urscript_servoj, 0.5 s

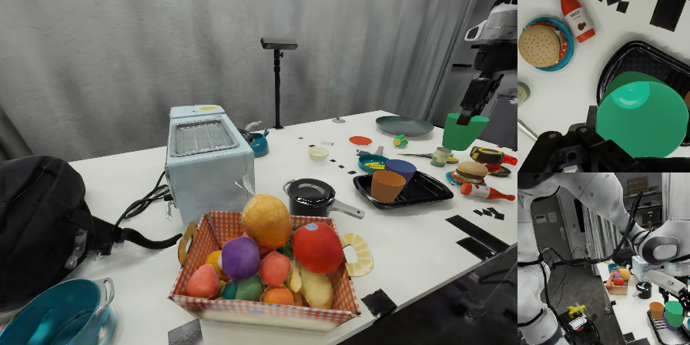R joints -25 8 2 -134 1 142 -20, 471 -194 222, -2 2 -100, 5 100 2, 76. Camera 398 525 403, 67 -52 -53, -63 -78 -3
servoj([-0.4282, 0.1416, 0.0310, -2.3374, 0.0171, 2.4768, -0.3442])
rq_move(32)

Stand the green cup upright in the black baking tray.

servoj([-0.3973, 0.2453, 0.0619, -2.3780, -0.0384, 2.6401, -0.3720])
rq_move(149)
